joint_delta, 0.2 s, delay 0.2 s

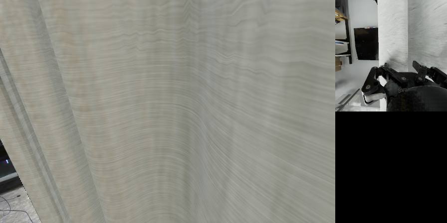R joints 69 -80 -61 -108 -68 146 -2, 583 -353 692, 98 7 -20, -7 100 0, 88. Camera 404 704 728, -42 -83 -38, -89 45 0

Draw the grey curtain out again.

R415488541442569475467500
